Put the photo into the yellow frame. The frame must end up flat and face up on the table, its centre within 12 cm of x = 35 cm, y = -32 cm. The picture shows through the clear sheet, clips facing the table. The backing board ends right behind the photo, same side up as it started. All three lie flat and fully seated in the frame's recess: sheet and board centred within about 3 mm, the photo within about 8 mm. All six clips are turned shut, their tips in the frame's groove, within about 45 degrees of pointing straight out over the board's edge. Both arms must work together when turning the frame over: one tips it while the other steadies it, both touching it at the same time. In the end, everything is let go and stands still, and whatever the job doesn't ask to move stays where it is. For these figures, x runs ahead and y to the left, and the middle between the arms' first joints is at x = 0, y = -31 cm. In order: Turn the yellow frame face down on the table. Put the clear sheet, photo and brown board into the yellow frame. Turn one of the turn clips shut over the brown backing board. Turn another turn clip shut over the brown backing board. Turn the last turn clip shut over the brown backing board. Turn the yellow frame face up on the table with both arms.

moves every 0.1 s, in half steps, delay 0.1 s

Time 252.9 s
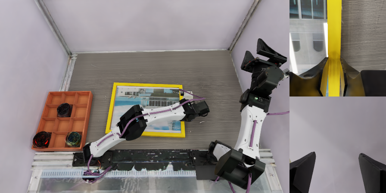C560 R610634380535489593491599515071 L549733348505583556600497494020

R496494500 L481496555522484506490
R496494500 L478498554520484507490
R496494500 L478504552520486507490
R497494499 L477510550519486510490
R497494499 L474512549519486510490
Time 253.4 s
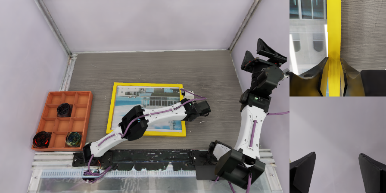C560 R610634380535489593491599515071 L549733349504582557600498495020

R497494499 L474512549518486508490
R497494499 L474512547518486508490
R499494498 L474512547516486507490
R499494498 L474512547516486507490
R497496499 L474512547516486507490
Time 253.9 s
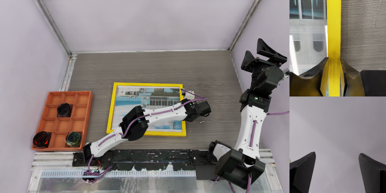C560 R610633380535489593491598515071 L550733350504581558600499495020

L476512542516486507490
L477512539516488507490
L478512537513488506490
L478512532511490506490
L480512525507490506490
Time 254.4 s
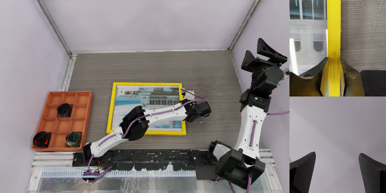C560 R610633380535488593492598516071 L549733352502578562600500496020

L481512518504492505490
L484512508500494504490
L486512501497498503490
L488512496495498504490
L489512494493500505490
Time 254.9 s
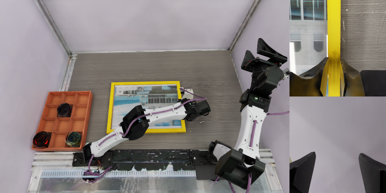C560 R610633380535488593491598516071 L548732356500575566600500500020

L490512491493500505490
L490512491493500505490
L495506493492500501531
L500500494492500497531
L504482494492500484540
L506466489492504475519
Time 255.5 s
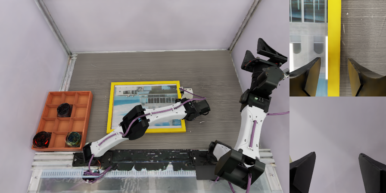C560 R610633380535488593492598516071 L548732357500574567600499502049

L510448481490506465513
L513430480488508459500
L522412479488510453500
L533394476490512448500
L535386475493512451500
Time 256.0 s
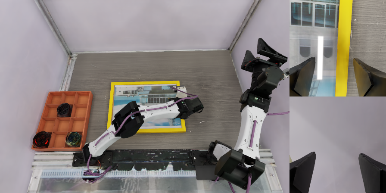C560 R610633380535488593492598516071 L544731358505574567599488505065

L537378474496512457500
L518366476496514458496
L492362473496514463500
L474372474496514469500
L479380478499514470500
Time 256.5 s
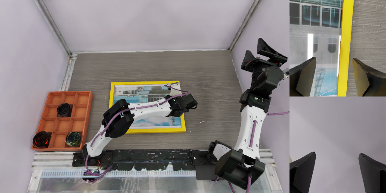C560 R610633380535488593492598516071 L539723358513574566597477506061

L496396478500516472500
L502418471497518477500
L506428472497518482500
L510430472497518482500
L511426474499518481500
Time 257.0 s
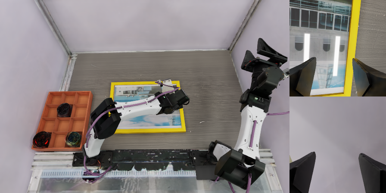C560 R610633380535488593492598516071 L532716359515573566596473508061

L513424473499518481500
L511424474499518481500
L511424474499518481500
L513428473499518481500
L520432475499518481500
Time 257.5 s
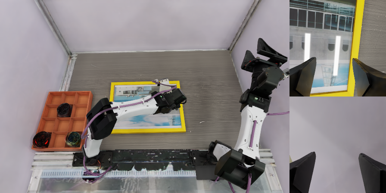C560 R610633380535488593492598516071 L528714358515574566596472508061

L526434474499518481500
L528436474499518481500
L528436474500518483500
L528436474500518483500
L527440476500516483500
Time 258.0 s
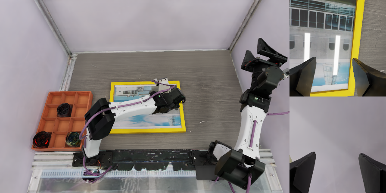C560 R610633380535488593492598516071 L528713358517574565596471507061

L524450480500514485500
L518470486500510489500
L513490490499506496500
L509504494
L504508499
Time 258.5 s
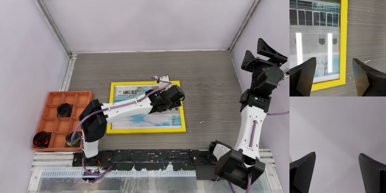C560 R610633380535488593491598516071 L531705356527572564593464501061

L501508502
L500506504
L500506504
L500506504
L499508503
L496510501
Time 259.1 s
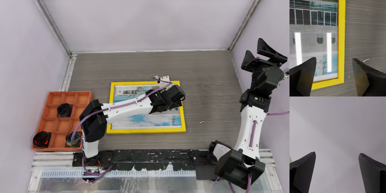C560 R610633380535488593491598516071 L531704356528572564593463501061

L494508502
L496504501
hold
hold
hold
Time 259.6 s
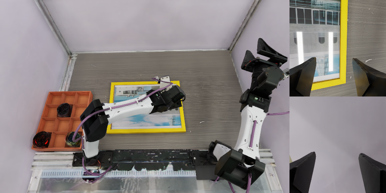C560 R610633380535488593491598516071 L531706356527573563594465501061

hold
hold
hold
hold
hold
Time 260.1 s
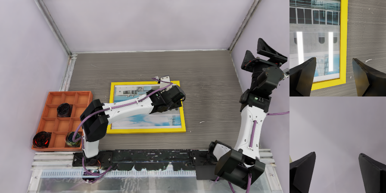C560 R610633380535488593491598516071 L531706356527573563594465501061

hold
hold
hold
hold
hold
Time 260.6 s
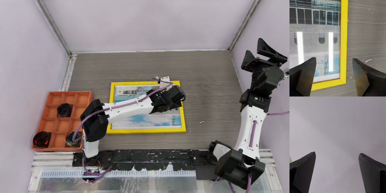C560 R610633380535488593491598516071 L531706356526573564594465501061

done
